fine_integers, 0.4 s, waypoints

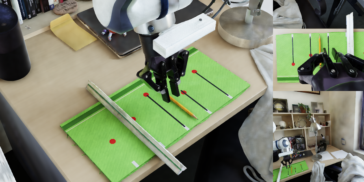R 466 215 63, -21 -27 -94, -75 66 -2, 25. Camera -151 173 701, 69 13 -71, 18 -98 -1
46644,21456,6346,11635,-25768,2283,2452

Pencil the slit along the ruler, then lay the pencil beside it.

48826,19710,3825,11485,-24380,2795,2386
